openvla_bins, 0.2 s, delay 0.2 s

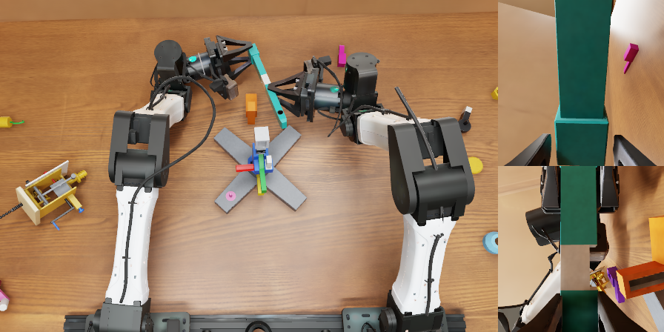R 54 -159 905, -97 -15 21, 10 52 85, 24. L -3 -258 973, 96 -28 5, 11 52 85, 43. Camera 913, 0 -34 -94

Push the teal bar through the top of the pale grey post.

128 128 128 128 128 128 0 129 128 128 128 128 128 115
